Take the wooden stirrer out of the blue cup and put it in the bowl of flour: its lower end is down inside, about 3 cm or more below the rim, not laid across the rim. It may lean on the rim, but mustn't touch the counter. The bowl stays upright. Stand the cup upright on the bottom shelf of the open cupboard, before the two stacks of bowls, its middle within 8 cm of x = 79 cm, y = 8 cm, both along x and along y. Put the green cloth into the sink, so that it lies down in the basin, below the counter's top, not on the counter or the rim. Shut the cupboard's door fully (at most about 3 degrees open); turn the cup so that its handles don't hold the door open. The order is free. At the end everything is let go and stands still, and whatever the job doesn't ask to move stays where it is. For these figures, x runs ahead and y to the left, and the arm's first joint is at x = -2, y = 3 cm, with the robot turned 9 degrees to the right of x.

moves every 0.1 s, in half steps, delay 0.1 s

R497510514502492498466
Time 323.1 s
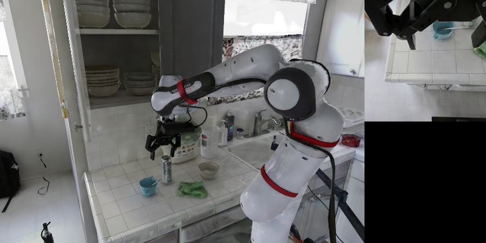C519 R479620473488599494415487449089e569525395

R497522526502482494466
R494538550504468490468
R489550570506460488478
R483558585507454486487
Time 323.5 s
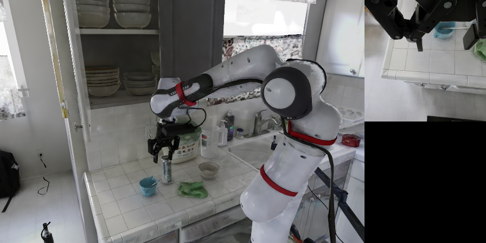C519 R480624475492599494420490441064e567525397

R480560591507452484500
R478562595507450484500
R478560595507448484500
R478558595507448484500
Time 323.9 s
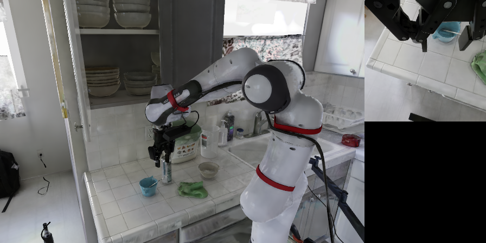C519 R478633486501600497436498423055e559526408

R480556595507448484500
R480556595507450486500
R480556597507450486500
R480556597507450486500
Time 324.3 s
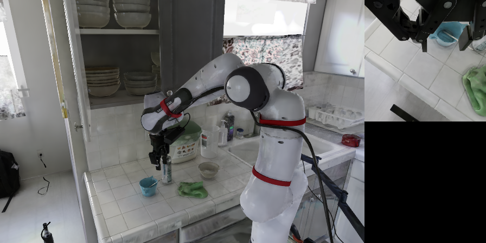C519 R477642497509600501458505410055e551529419

R480558597507448484500
R483540573504464490500
R483536569504466490500
R483530565504468492500
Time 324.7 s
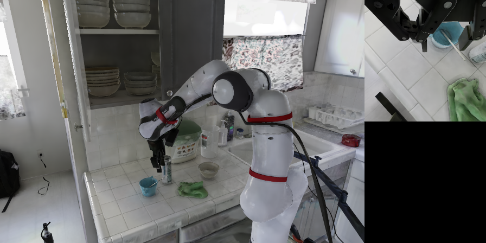C519 R475651507516599506479509403055e544534428

R485526565506468492500
R488520552504476494500
R490518548504480494500
R490514544504482496500
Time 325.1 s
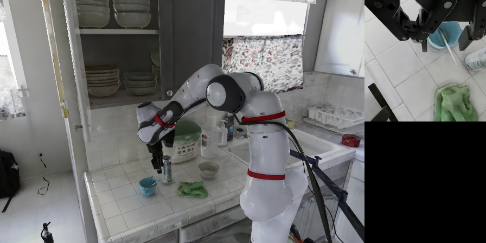C519 R474656513519598509493511401055e541537433

R490512542504482496500
R490510540504484496500
R491510538504486498500
R491510536504486498500
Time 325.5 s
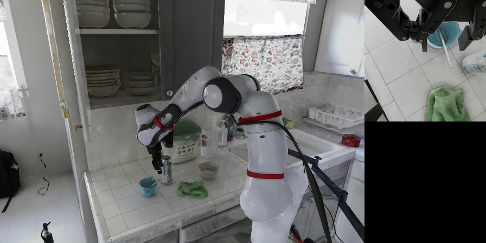C519 R474658516520597512500512401055e539539436

R493510536504486498500
R493508536504486498500
R493504530504490498500
R493502526504494500500
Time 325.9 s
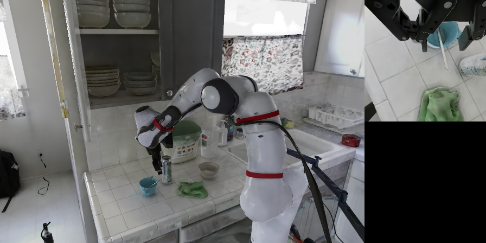C519 R473660519521597513506512401055e538540437

R495498522
R495496520
R495496520
R495496518
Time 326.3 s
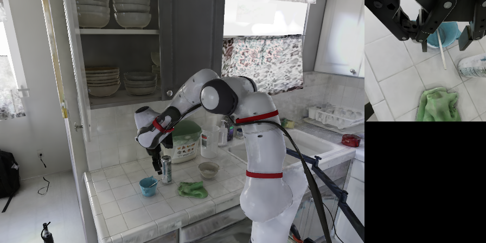C519 R473660520521597514507513401055e537541438

R497496516
R498498510
R500500506
hold
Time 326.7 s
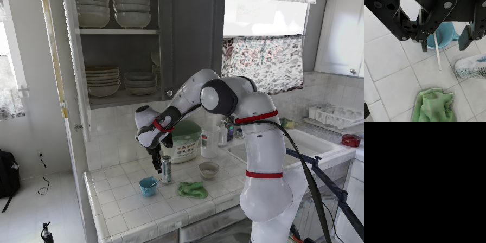C519 R473660522520597515508514401055e537541438

hold
hold
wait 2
R506526502500502500485
R514554507500504500485
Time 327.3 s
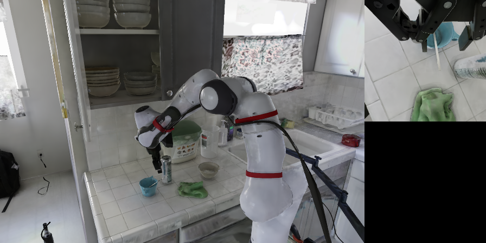C519 R473660522520597515508514401054e537542439

R518570509500504500487
R520576507
R518566503500506500500
R514554501500506500500
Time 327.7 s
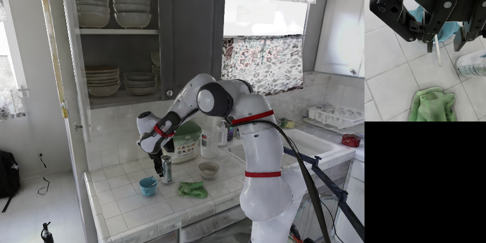C519 R474669524520597515509513401040e535544442

R512540498500506500500
R510532498
R508520498
R506510496
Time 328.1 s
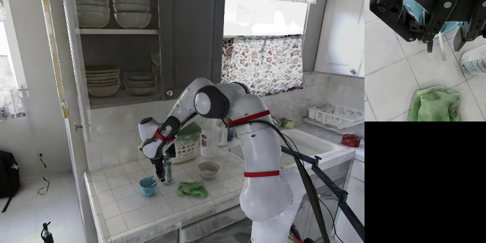C519 R476676525521597514508513401040e534547445

R504504496502506500460
R502500496502506500460
R502500496502506500463
R502500494502504500472
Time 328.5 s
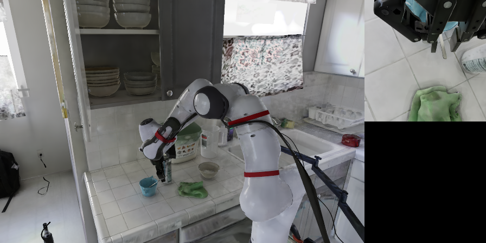C519 R476677525521597514508513401023e534548445

R502500494502504500481
R502500494502502500490
R502500494
R502500494
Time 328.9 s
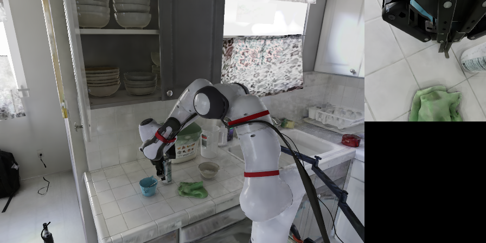C519 R476677525521597515506514401004e534548445

R502500492
R502500492
R502500492
R502500494
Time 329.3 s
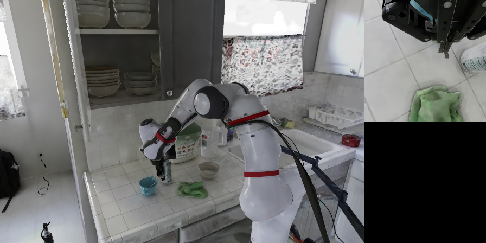C519 R476677525521597515506514401004e534547445

R502498494
R502464496
R502430498
R502386498
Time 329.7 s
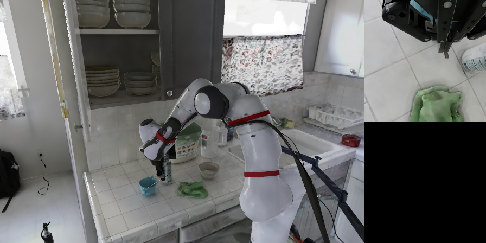C519 R476676524520597515506514401004e534546444

R504352496
R504378492
R502418490494498500496
R500462492492498500496
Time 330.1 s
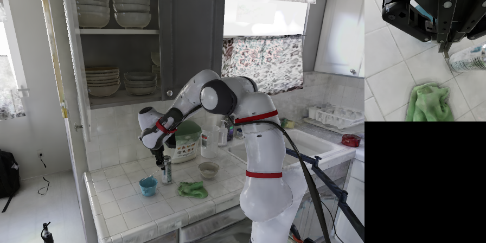C519 R476660525520596518505517402004e538541439

R500492492492498498496
R500500492490498498496
R500500494492498498496
R496498498494498500496
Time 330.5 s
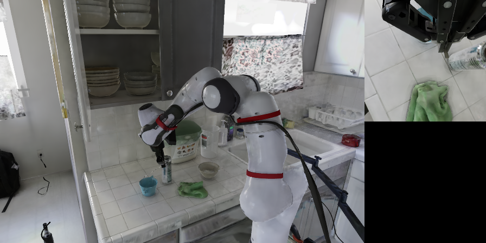C519 R477657524521596517506516401004e539540437

R494496504
R494494506
R496496508
R498500508
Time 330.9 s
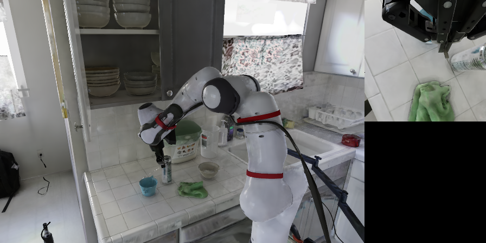C519 R477657523521597515506514401004e539540437

R500504506
R500506504
R498504502
hold
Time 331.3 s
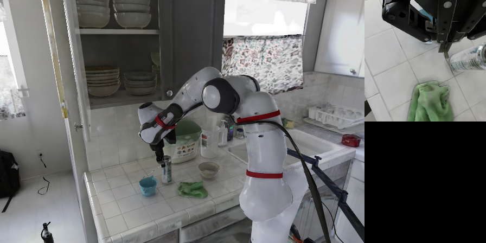C519 R477657524521597515506514401004e539540438

hold
hold
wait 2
R532500503500496502496
R560500506500490504496
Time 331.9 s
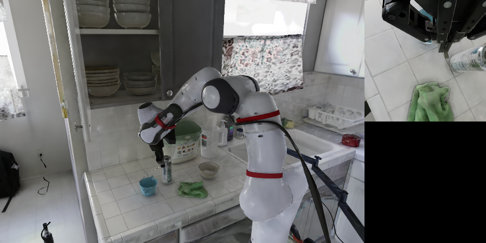C519 R476657524521597515506514401004e539540438

R568500507500488506496
R582498507500486508496
R590496504502484510496
R598494504502482512496
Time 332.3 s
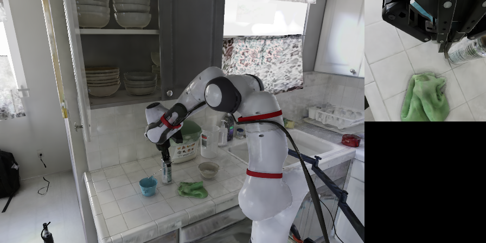C519 R485658528519597514512512401004e542539438

R578492497504486510496
R580490499504488510496
R582490503504486508496
R590492510504486510496
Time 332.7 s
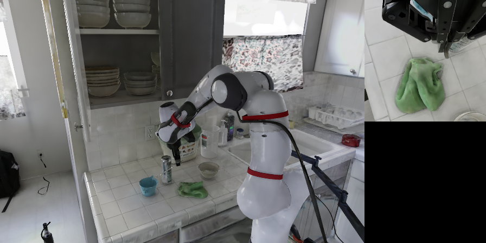C519 R497659531515598514518512402004e548536437

R574494507504488508496
R576494513504490508496
R575494517504490508496
R583494523504488508496
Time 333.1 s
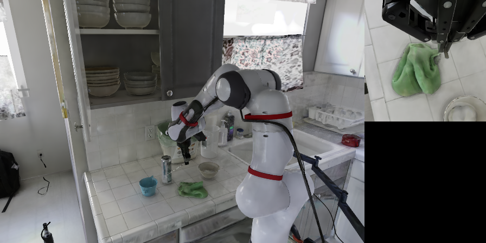C519 R508659534511598514523511403004e552535436

R569494517504490506496
R569494521504492506496
R569494527506492506496
R575494535506492506496
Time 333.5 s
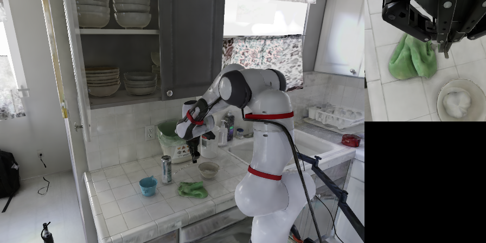C519 R519659539509599514527511404004e555534437

R561494526506494506496
R563498532504494504496
R562500540504494504496
R570502551504492504496
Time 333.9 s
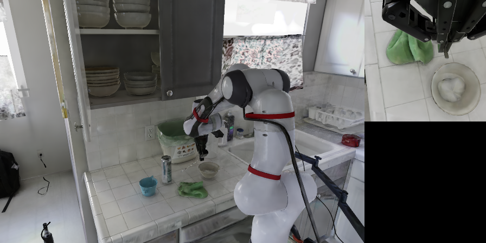C519 R529658544507599514529512405004e558534438

R554502546506494504496
R558506552506494504496
R560506556504494504496
R568506565504494504496
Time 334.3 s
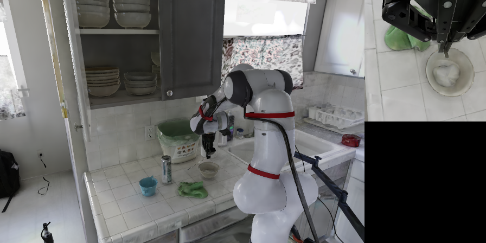C519 R538658550505599515532512406004e560535440

R556506556504496502496
R558506556504496502496
R560508556502496502496
R568506563502494504496
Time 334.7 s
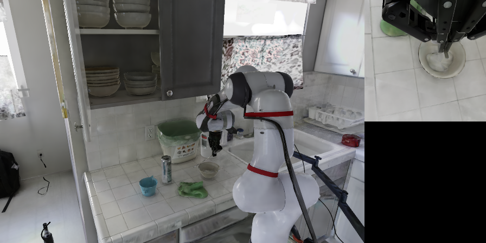C519 R548658558503599516534514407004e562538445

R556506550
R556524548
R552540544500496502496
R550550544
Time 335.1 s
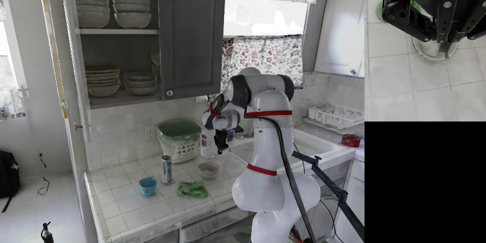C519 R557660565501599516535515408004e565541449

R537542535
R523544527
R507544520
R499544516
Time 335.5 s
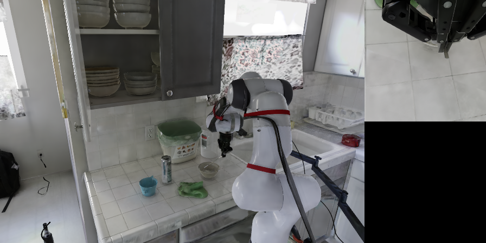C519 R562667568500599514536513408004e567545455

R497540514
R498536512
R500528512
R500522512
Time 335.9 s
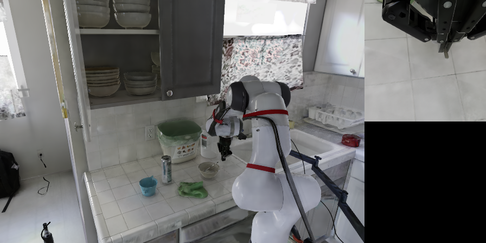C519 R562673568500599514536513408004e567548458

R500520512
R500520512
R500520512
R500516510
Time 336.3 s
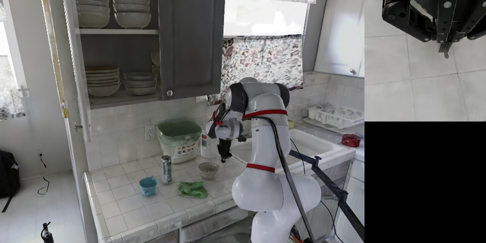C519 R563676568500599514536513408004e567549459

R500510510
R500504510
R500500510
R500500510
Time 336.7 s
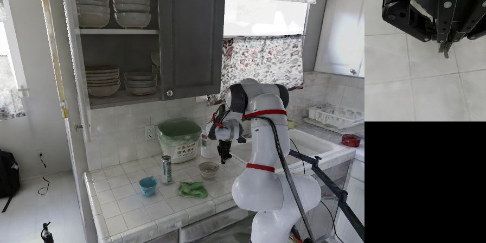C519 R563677569500599514536513408004e567550460

R500500508
hold
hold
hold
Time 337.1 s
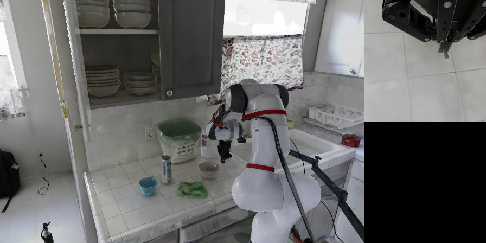C519 R562677570500599516537515408004e567550460

hold
hold
hold
R500500496500498500524
R500500496500498500524
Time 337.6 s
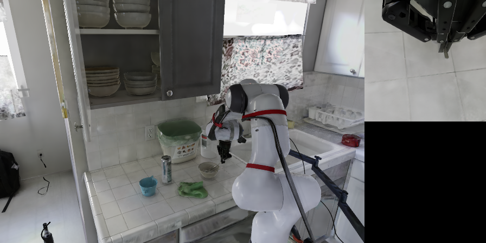C519 R562677570500599517537515408005e567550460

R500500496500498498522
R500500496500500498513
R500500496500500498505
hold
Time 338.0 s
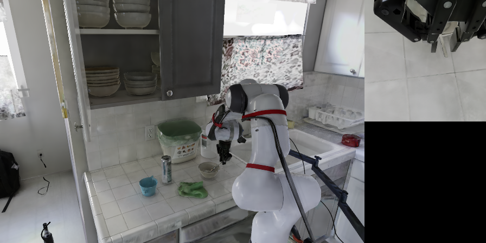C519 R562678570500599517537515409028e567550460

R504498498
R504498498
hold
hold
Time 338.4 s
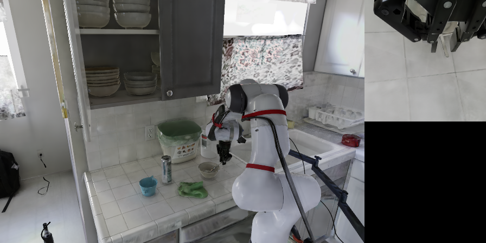C519 R562678570500599517537515409028e566550460

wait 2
R496466490496500506500
R491434482493498514500
R470430461491498520512
R448434442489496526512
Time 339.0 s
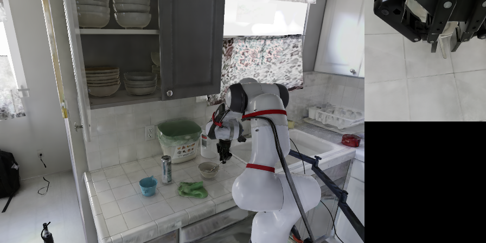C519 R562675570499599516537516408029e567549459

R431450425487494526510
R444468436489494520500
R441482434489494520500
R437488431489494520500
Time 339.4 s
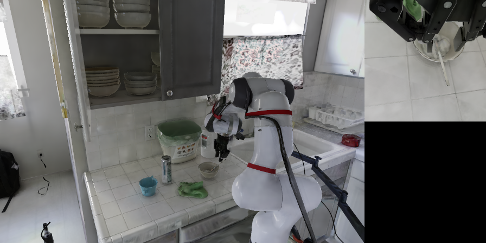C519 R554668563489599513536516408040e568544453

R429490425487494522500
R444488438489496518500
R442484438491496520500
R438482436491494520500
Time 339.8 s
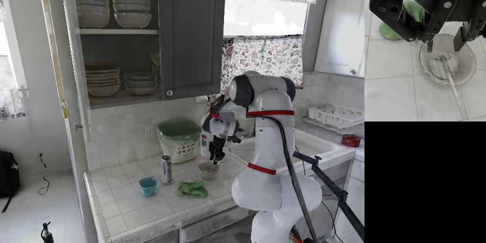C519 R544668555482598509536515408040e567541450

R429482429489494522500
R444482442491494518500
R440482440491494520500
R436482435491494520500
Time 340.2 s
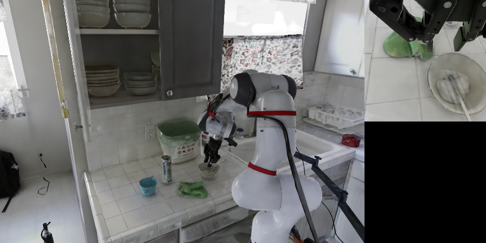C519 R535668548475597506536515408040e566539447

R429482429491494522500
R444482442491494518500
R440480442491494520500
R436480441491496520500
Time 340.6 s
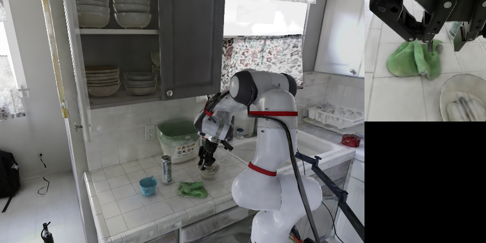C519 R526668540468595503536515408040e565537444

R426480437491494524500
R440482450493494520500
R436482449493494520500
R430482451493494520500
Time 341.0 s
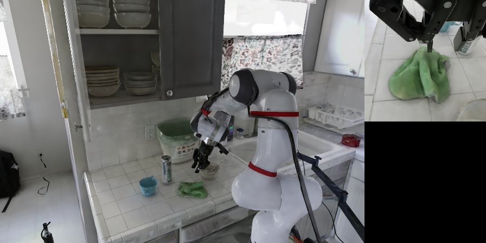C519 R517668532460592499536515408040e564536442

R418482447491494524500
R434482457493494520500
R432482459493494520500
R425484461493494522500
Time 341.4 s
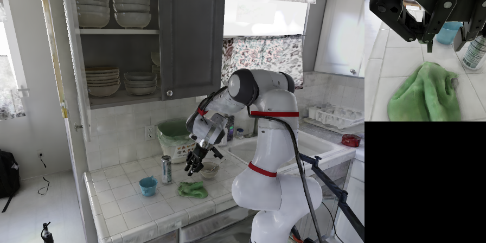C519 R507668526454589496536514408040e563536442

R412486458491494524500
R425486469493494520500
R419490473493494522500
R411496476493494524500
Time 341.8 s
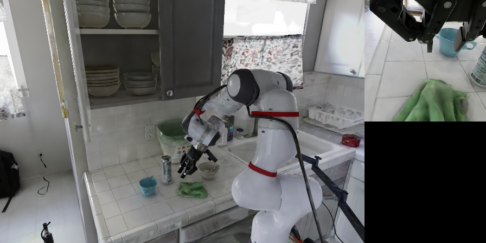C519 R497668520448585493536514408040e562536441

R403500476491494526500
R415500483493494522500
R418498493493496522500
R424494503495496520500
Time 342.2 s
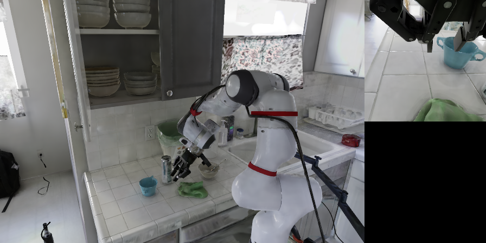C519 R487669515442581489536513408040e561537443

R428494507497496520500
R432492509497496518500
R438492510497498518500
R443492512497498516500
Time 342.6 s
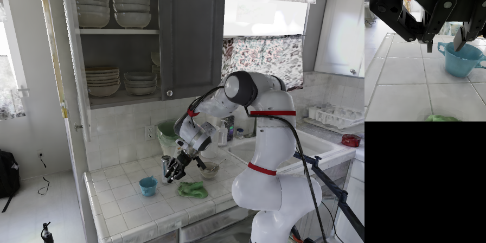C519 R481670513439578487537513408040e560539446

R449492512499498516500
R451490512499498514500
R453490512499498514500
R453490512499498514500
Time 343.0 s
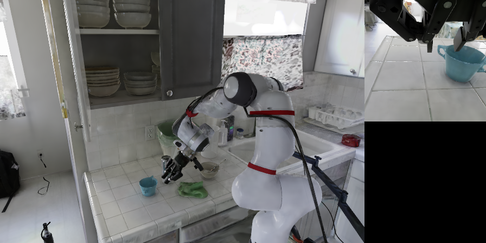C519 R477671512437576485537512408040e560540448

R457488514499498514500
R463488515502500512500
R467488517502500512500
R471488517502500510500
